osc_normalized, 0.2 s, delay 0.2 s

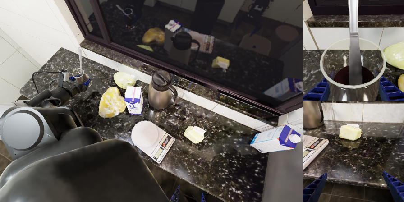R 234 -203 88, 75 56 -34, 60 -80 0, 103. L 117 600 116, 82 48 -32, 50 -86 0, 72. Camera 156 -17 837, 24 33 -91, 81 -59 0

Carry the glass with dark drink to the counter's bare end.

[0.000, 0.000, 0.000, 0.000, 0.000, 0.000, -1.00, -0.018, 0.158, -0.111, -0.008, -0.009, 0.074, 0.39]
